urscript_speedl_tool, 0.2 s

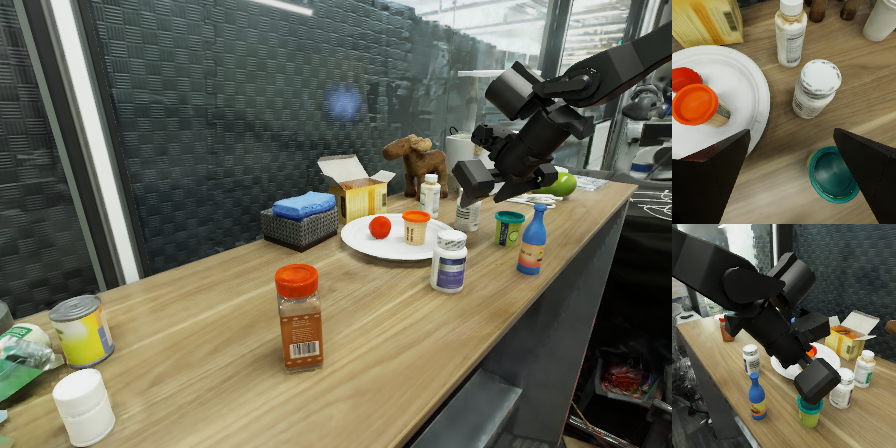R 263 195 611, -25 80 54, 92 2 39, 76. Camera 277, -1 36 93, 100 2 0

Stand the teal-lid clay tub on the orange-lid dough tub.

speedl(in_tool([-0.077, 0.151, -0.064, -0.28, -0.30, 0.30]), a=5)
rq_move(27)
